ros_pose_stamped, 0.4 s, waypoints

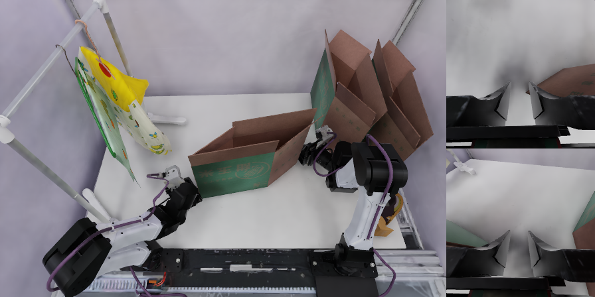R 423 -216 34, 77 61 -20, 58 -79 -20, 39. L 237 195 36, 83 1 -56, 24 -91 34, 40. Camera -147 24 953, 53 5 -85, 3 -100 -5
right_pose: {position: {x: 0.4228, y: -0.2164, z: 0.0341}, orientation: {x: -0.753, y: -0.180, z: -0.574, w: 0.268}}
right_gripper: {position: 0.0392}
left_pose: {position: {x: 0.2373, y: 0.1945, z: 0.0357}, orientation: {x: 0.862, y: 0.189, z: 0.461, w: 0.094}}
left_gripper: {position: 0.0395}

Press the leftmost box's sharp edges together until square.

right_pose: {position: {x: 0.4038, y: -0.1663, z: 0.0327}, orientation: {x: -0.749, y: -0.210, z: -0.549, w: 0.305}}
right_gripper: {position: 0.0396}
left_pose: {position: {x: 0.2336, y: 0.1758, z: 0.0453}, orientation: {x: 0.849, y: 0.220, z: 0.468, w: 0.111}}
left_gripper: {position: 0.0396}
